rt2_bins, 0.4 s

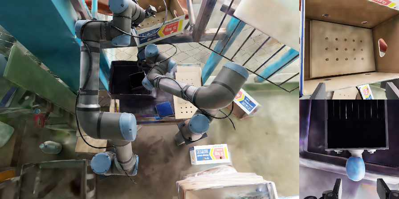R 455 -183 720, 0 0 -100, 99 -17 0, 55. L 566 -195 1142, 27 -48 -83, -3 -87 49, 87. Camera -101 50 2031, 28 -11 -95, -36 -93 0

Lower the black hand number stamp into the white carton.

0 128 128 128 128 128 128 95 81 155 133 121 134 157 1
